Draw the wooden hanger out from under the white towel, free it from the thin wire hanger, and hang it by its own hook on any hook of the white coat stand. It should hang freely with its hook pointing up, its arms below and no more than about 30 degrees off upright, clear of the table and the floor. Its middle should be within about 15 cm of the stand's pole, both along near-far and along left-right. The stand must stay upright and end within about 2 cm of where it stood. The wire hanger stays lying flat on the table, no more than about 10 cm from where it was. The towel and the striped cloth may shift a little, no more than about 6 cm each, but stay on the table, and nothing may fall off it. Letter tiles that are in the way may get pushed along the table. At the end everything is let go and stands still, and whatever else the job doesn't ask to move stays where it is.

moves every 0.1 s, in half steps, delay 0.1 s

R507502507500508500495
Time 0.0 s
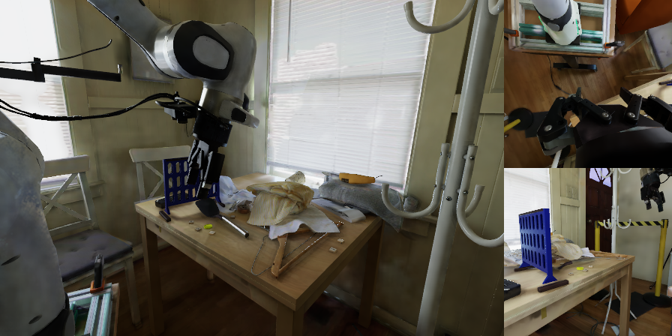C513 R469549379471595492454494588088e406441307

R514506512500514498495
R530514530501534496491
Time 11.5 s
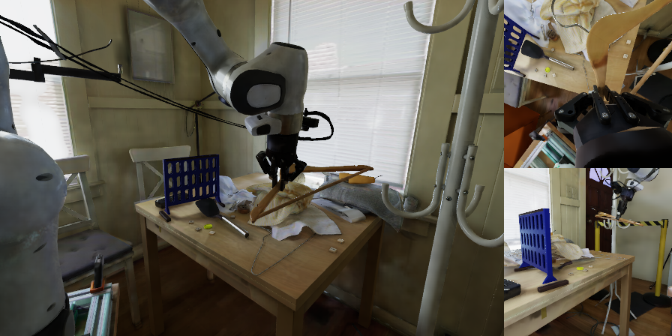C513 R518550412501592540587519454020e434440319

R483326414577542506490
R516338403579542506490
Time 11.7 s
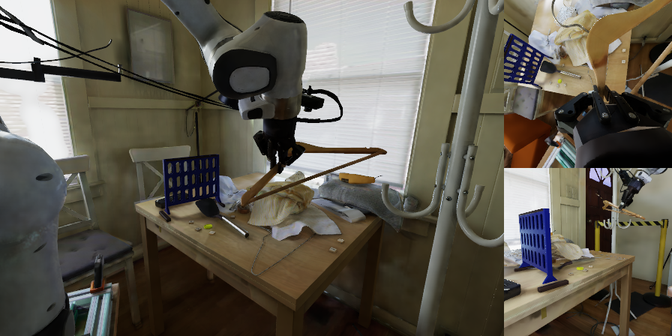C513 R517537407505583556580530448020e426440306

R538348402579542506490
R562362405577540504490e448550376
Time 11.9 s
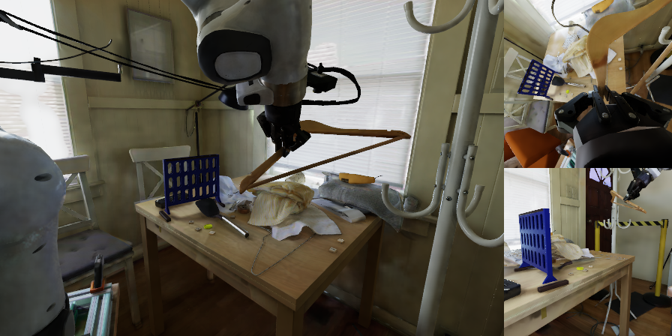C513 R520524400512571569573541446020e420442294

R581372411577540504490e474546396
R601382420575540504490
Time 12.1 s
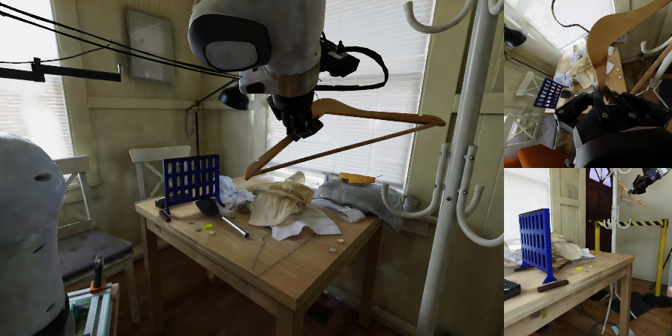C513 R526513392519557580566553447020e416446285

R618388426575542504490
R629390441573540505490
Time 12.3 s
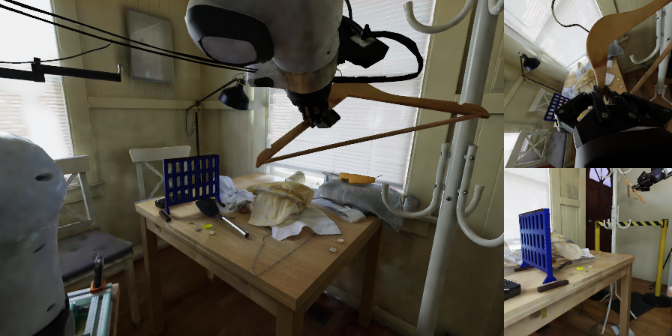C513 R534505385528541587559564450020e416448280

R637394450571540505490
R624410464561534504490
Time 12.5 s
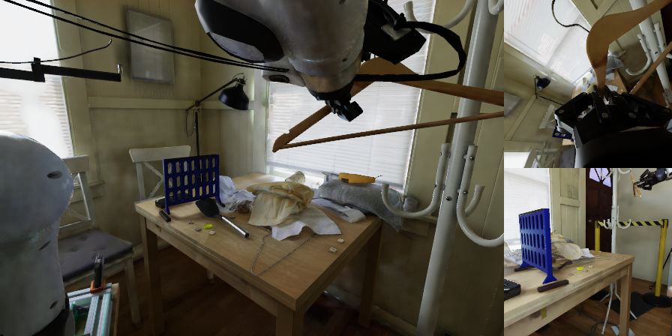C513 R544497379538525589553573457020e419450275

R613424471553530503490e572512483
R585444483538522501490e556506495
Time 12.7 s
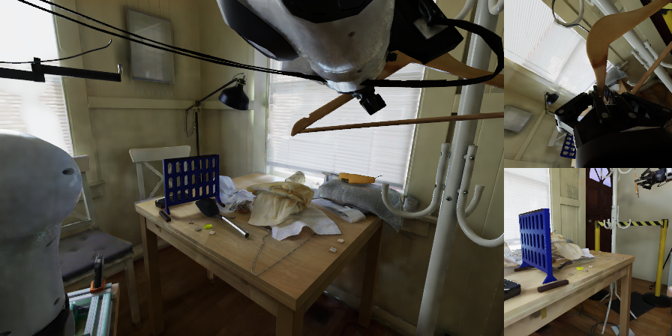C513 R554490375546511588547581465020e424452272

R565460492528518500490
R540476501516510498490
